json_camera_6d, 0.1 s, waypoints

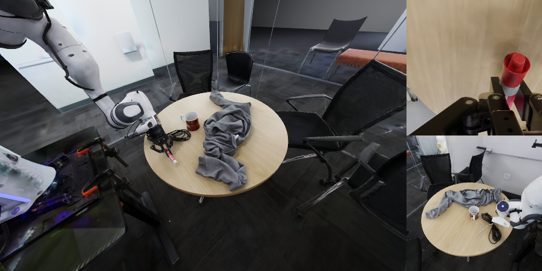R -188 101 704, 39 87 29, 78 -48 40, 17. Camera 589, -10 -69 -72
{"arm": {"position": [-0.188, 0.101, 0.704], "rotation": [-0.493, -0.068, 0.867, 0.777, -0.483, 0.404], "gripper": 0.017}}

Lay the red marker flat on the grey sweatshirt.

{"arm": {"position": [-0.179, 0.096, 0.713], "rotation": [-0.494, -0.056, 0.868, 0.759, -0.514, 0.399], "gripper": 0.000}}
